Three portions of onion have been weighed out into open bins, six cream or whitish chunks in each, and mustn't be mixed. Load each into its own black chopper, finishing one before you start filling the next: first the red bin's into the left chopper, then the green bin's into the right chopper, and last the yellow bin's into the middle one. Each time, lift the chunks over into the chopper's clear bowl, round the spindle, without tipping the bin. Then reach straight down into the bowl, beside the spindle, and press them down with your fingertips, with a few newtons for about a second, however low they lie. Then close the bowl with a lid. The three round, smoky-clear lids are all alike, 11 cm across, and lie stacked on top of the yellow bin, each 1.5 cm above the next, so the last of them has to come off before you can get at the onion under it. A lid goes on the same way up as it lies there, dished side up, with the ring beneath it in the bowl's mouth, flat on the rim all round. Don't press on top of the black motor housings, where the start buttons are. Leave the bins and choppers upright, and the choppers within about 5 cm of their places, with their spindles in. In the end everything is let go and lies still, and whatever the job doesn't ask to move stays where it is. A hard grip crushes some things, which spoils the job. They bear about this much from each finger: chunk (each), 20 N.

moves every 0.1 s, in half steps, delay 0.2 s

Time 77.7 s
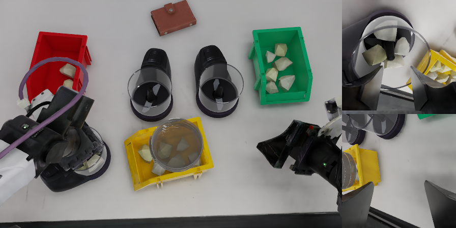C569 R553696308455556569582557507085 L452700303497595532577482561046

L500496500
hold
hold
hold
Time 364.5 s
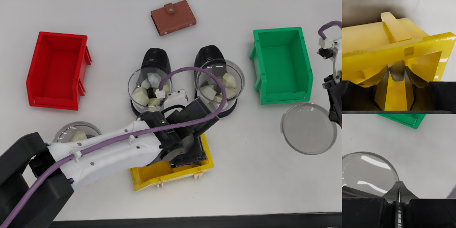C569 R579682320482591539591500542003 L511716305525593526594470519026

L496504498500500502495
L496504500500500502506
L496504500
L496502500
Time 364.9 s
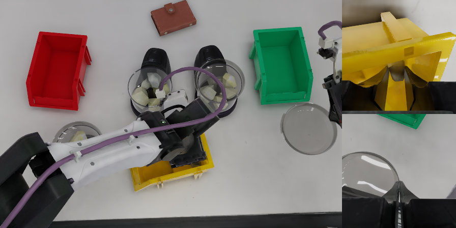C569 R579682320482591539591500542003 L511716305525593526594470519026

L496502500
L496502500
L496502500
L496502500
L496502500
L496502498
L496502500
L496502500
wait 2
L494490504502498498500
L490476507504496494500
L481450511509494489500
L473424514513492485500
L465394516518490477500
L464374526520488471500
L468356530518490477500
L472346530513494489500
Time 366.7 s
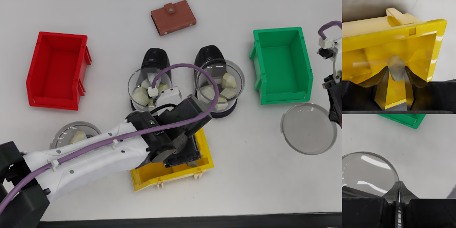C569 R579682320482591538591500542003 L507708305528591530592466519026

L456376563510506507500
L441398604513514519500
L413436633514520531500
L401474636509524543500
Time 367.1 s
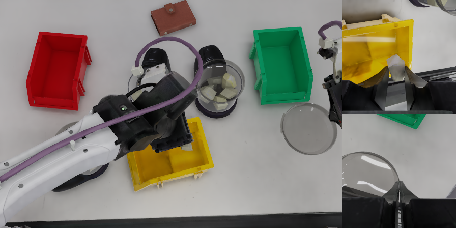C569 R579682320482591538591500542003 L503688312531588537590461518026

L404488624505530546500
L410482620507532543500
L430492598504528534500
L445508575498524528500
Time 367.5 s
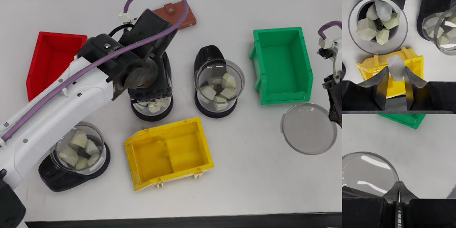C569 R579682320482591538591500542003 L489683333516591538597479509026

L467520542495516520500
L483524521493510512500
L491508513498504504500
L497490516
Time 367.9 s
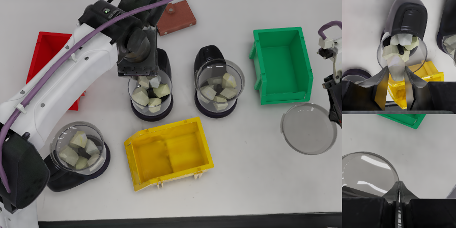C569 R579682320482591538591500542003 L482686344506594534600494498025

L499482520508498495500
L503482522509498493500
L503482522509498493500
L503482520509498493500
